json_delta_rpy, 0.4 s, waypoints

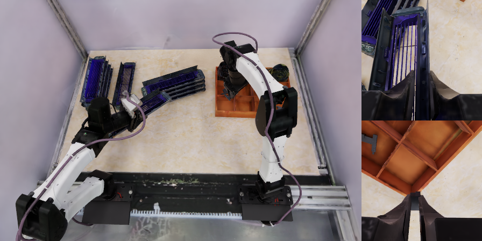R 388 -197 131, 17 -24 -96, -82 -58 0, 11. L 261 161 180, 63 -68 -38, -76 -64 -10, 18. Camera -184 -40 956, 48 6 -88, 3 -100 -6

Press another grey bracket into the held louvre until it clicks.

{"right": {"position": {"x": -28.9, "y": 88.2, "z": 24.6}, "rotation": {"roll": -3.6, "pitch": -3.1, "yaw": 31.9}, "grip": 0.06}, "left": {"position": {"x": 1.1, "y": -47.2, "z": -36.2}, "rotation": {"roll": -1.2, "pitch": -4.9, "yaw": -22.2}, "grip": 0.00}}
